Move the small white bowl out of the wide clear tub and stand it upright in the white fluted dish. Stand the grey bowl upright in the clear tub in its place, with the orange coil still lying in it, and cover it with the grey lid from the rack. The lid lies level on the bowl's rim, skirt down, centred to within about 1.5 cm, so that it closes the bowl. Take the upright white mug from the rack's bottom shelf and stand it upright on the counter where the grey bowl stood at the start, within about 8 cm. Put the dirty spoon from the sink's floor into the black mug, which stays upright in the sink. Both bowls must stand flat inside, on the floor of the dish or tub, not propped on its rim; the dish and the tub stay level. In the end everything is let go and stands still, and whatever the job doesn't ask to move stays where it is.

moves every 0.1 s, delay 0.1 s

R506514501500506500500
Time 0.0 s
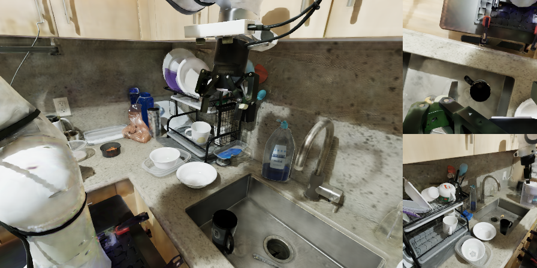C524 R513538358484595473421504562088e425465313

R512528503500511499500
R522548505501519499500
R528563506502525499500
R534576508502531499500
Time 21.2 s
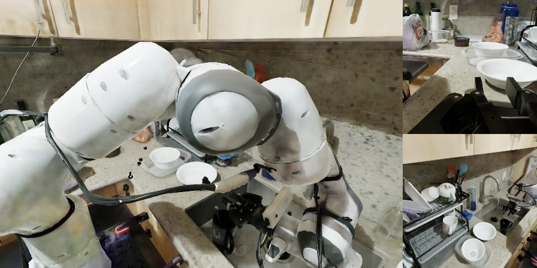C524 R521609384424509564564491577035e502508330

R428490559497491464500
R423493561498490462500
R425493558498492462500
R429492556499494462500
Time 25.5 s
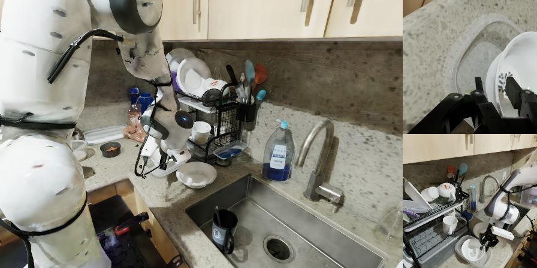C524 R456625444463581545506454589035e456477359

hold
hold
hold
hold
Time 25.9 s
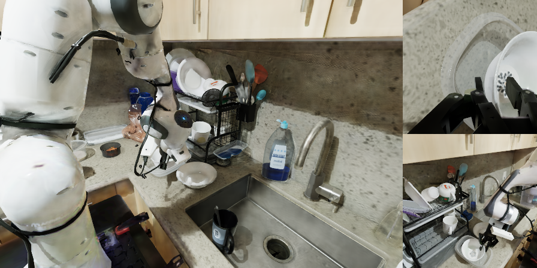C524 R456625444464582545505454589035e456477359

hold
R502500499499500500465
R502500499499500500465
R502499499500500500468
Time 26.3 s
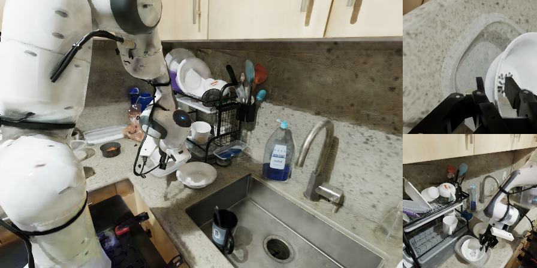C524 R456625444465583544505454589023e456477360

R501499499500500500477
R500499499500500500486
R499499500500499500495
R499499500500499500495
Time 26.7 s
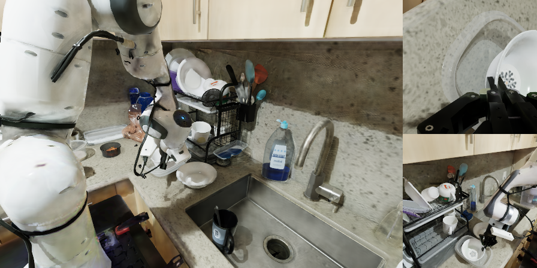C524 R457626444465583544505454589005e455477359

R499499500500499500495
R499485500
R499470500
R507451494
R513436487500498501495
R535447468500495502495
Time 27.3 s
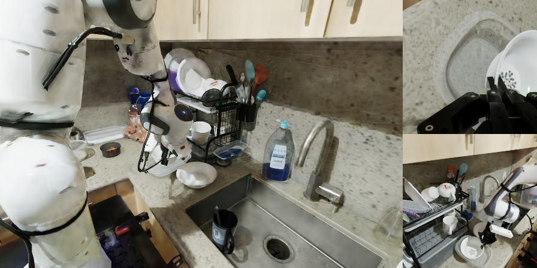C524 R459617445466583544503454589005e452474355

R555464452500493502495
R570483439499491502495
R576496436499491503495
R570501442500490503495
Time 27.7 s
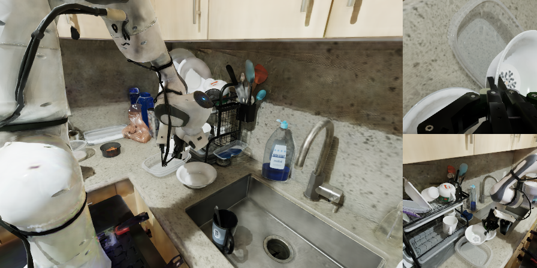C524 R479609432464584540496455589005e450470345

R563500452501489503495
R548500467501490503495
R537501478501491503495
R520502490501493504495
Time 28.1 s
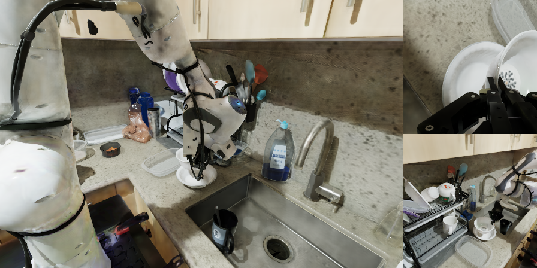C524 R498609418461584537490456589005e455470342

R508502497501495504495
R501501500501496503495
R499500500501497503495
R498499500501497503495
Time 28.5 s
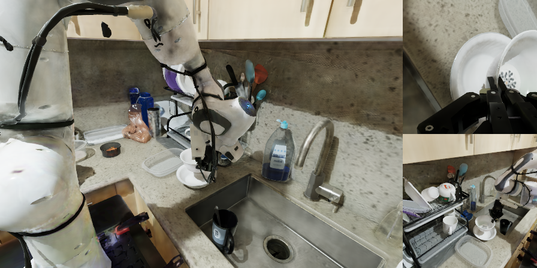C524 R500609417460584537489456589005e458471343

R498499500501497503495
R499499499501497502495
R501500499
hold
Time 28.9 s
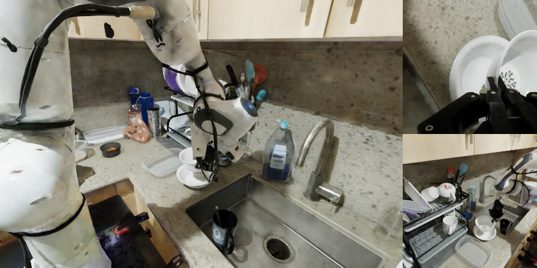C524 R500609417457583536487455588005e459471343

hold
hold
hold
hold
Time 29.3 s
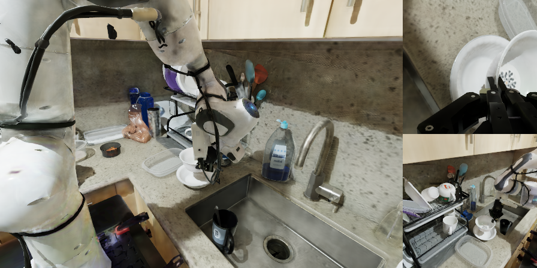C524 R500609417457583536487455588005e460472343

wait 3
R501514499
R502529498
R503540498
R505546499
